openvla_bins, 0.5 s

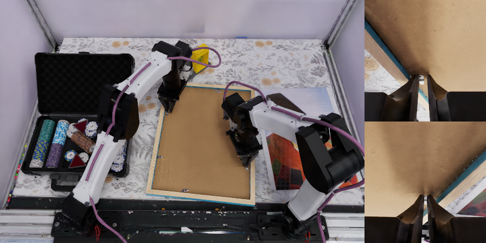R 202 128 964, 5 52 85, 96 -27 11, 7. L -44 -50 1075, 5 50 87, 90 35 -25, 12. Camera 929, -2 -51 -86

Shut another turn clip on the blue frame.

128 128 128 128 128 128 0 127 128 130 128 125 126 0
